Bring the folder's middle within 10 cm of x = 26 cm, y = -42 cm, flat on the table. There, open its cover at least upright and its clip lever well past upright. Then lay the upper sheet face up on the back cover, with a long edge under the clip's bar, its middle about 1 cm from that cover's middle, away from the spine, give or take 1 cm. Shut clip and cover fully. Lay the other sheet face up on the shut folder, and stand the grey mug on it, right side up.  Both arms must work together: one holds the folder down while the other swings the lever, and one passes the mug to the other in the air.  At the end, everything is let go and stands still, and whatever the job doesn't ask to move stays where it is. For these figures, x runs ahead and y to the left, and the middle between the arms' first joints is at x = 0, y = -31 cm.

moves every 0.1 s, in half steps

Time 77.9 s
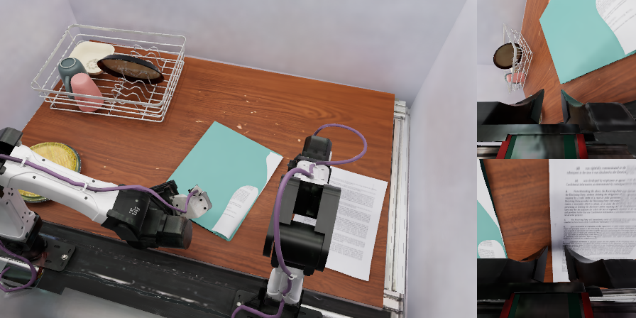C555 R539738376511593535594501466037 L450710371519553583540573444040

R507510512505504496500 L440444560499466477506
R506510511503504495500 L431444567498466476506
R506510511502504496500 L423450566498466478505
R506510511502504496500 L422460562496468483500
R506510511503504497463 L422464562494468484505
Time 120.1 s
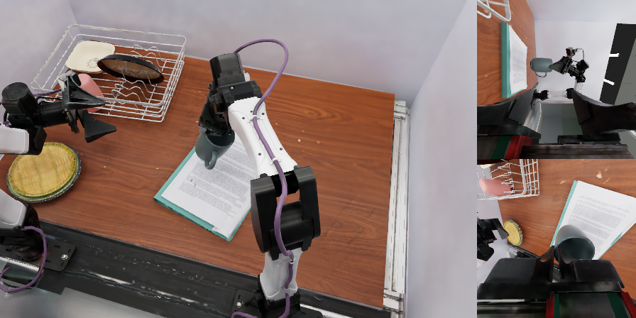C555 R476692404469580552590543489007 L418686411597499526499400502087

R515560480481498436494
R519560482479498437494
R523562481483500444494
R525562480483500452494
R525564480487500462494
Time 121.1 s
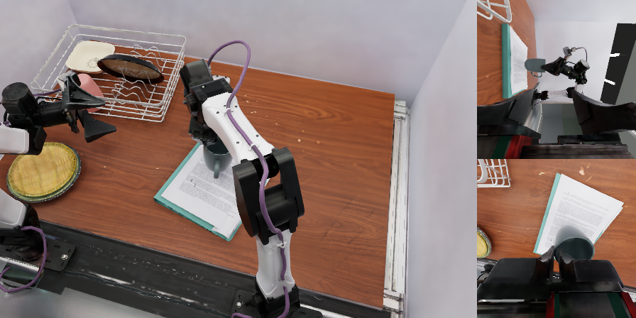C555 R477703404493588546598514488007 L418686412596500526499400502087

R513558481489498483494
R512556483492498484494
R512554483492498484494
R513558481489498483494
R515556480489498483494
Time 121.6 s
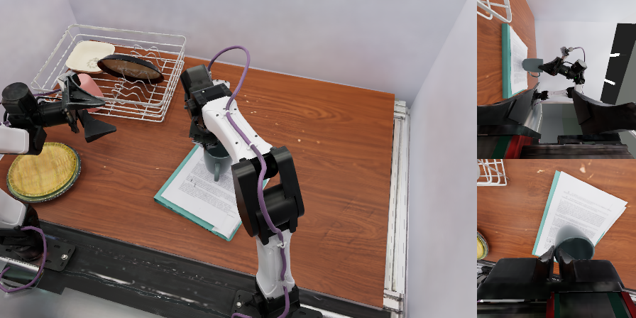C555 R477706404493588547598514488007 L418686412596500526499400502087

R513554481489498483494
R513554479489498483494
R515550477489498483494
R515546477489498483494
R515544477489498483494
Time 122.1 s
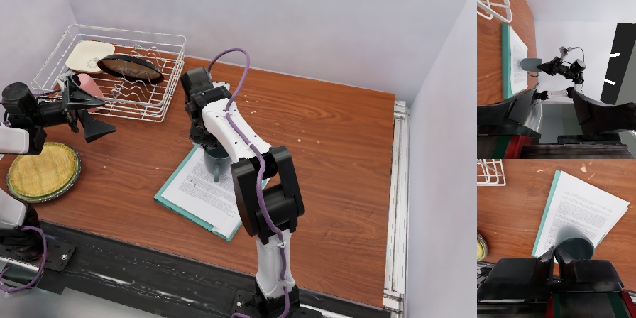C555 R476707404493588547598514488007 L418686412596500526499400502087

R515542477489498483494
R515542477489498483494
R513538479489500483494
R512528483491500489494
R510514490494500492494
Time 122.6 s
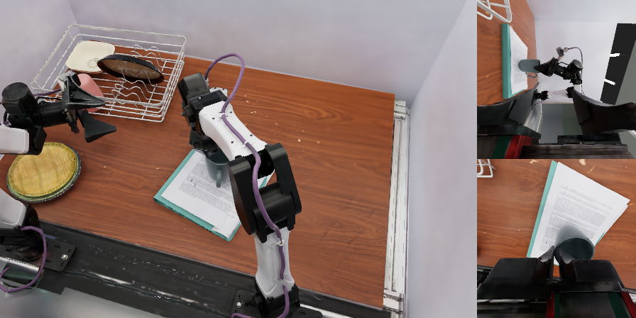C555 R477712403498590544599508488007 L418686412596500526499400502087

R511506491496500495494
R511506491
R509506492
R508504491
R508504491
R508504491
R506504492
R506504492
R506504492
R506502495
R505502496
R503502495
R503502495
R503502495
R503502495
R503502495
R502502496497500500529
R502502496497500500529
R499500498498500501526
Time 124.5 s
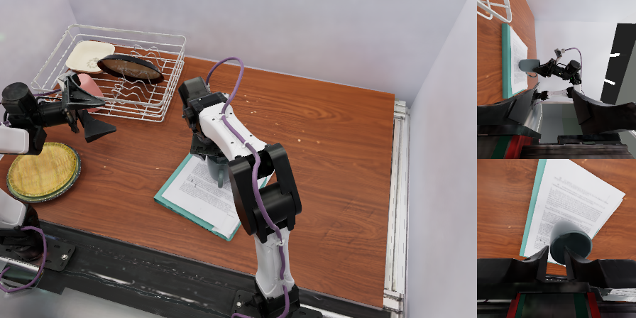C555 R480714399503592539599502489033 L418686412596500526499400502087

R483490517506500508500
R479486525512500511500
R479486525512500511500
R481486524509502511500
R483476517508500509500
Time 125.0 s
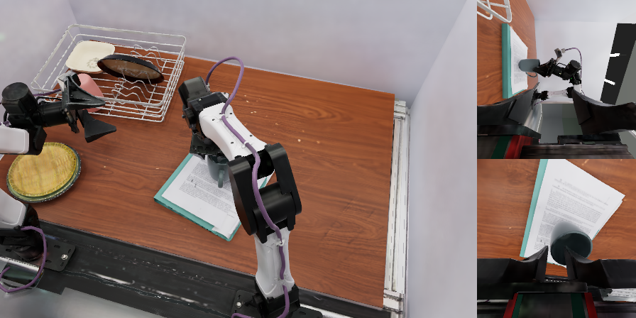C555 R480713400502591541599503489035 L418686412596500526499400502087

R485464510504500507500
R487442506504500507500
R492424499
R499414483
R506406466
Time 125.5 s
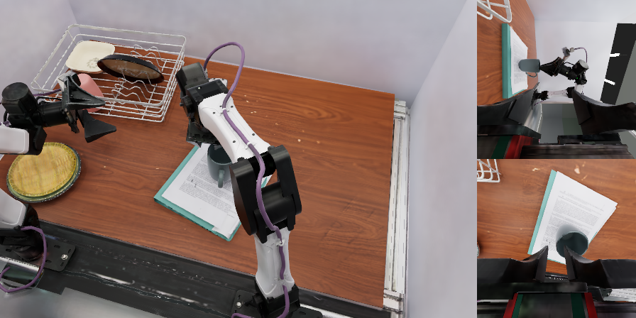C555 R478703403500589545599506489035 L418686412596500526499400502087

R515398452493502501500
R518388441493502501500
R517414445
R513446456
R509480464493500501500
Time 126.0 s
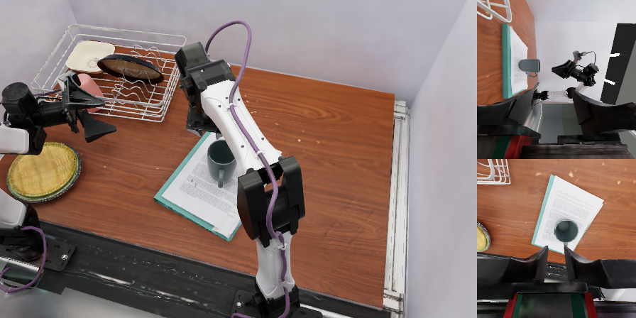C555 R480688398500589545599506488035 L418686412596500526499400502087

R502494475493500501500
R499494483
R499494486
R498492488
R498492491
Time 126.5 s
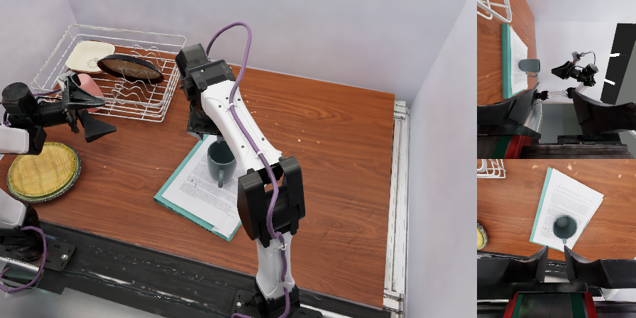C555 R481689396500591542599505488035 L418686412596500526499400502087

R498490494
R497490497
R497492500
R497496503
R497500503
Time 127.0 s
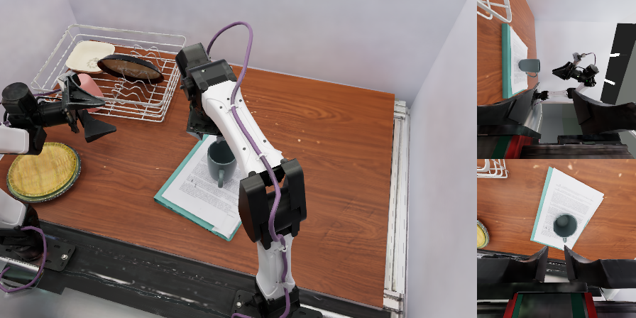C555 R481687395499590543599507488035 L418686412596500526499400502087

hold
hold
hold
hold
hold
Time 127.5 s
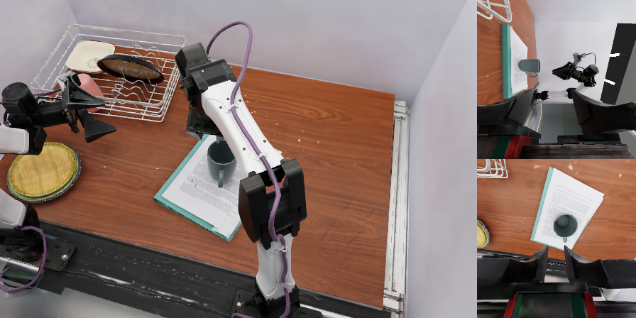C555 R480687395499590543599507488035 L418686412596500526499400502087

hold
hold
hold
hold
hold
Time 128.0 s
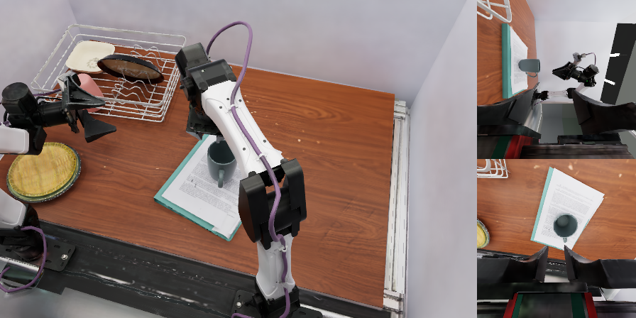C555 R480687395499590543599507488035 L418686412596500526499400502087

hold
hold
hold
hold
hold
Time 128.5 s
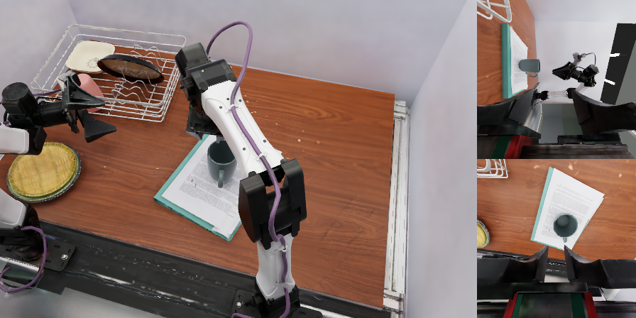C555 R480687395499590543599507488035 L418686412596500526499400502087

done
